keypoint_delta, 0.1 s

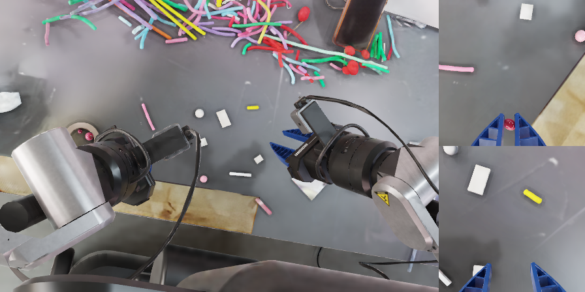R 341 785 147, -31 89 35, 75 0 67, 31. L 82 780 102, 41 88 24, 52 0 -85, 8. Camera 855, 26 95 16, 96 -27 0

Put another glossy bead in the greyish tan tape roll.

R466501514493499492497500502 L466502503493500510495500501
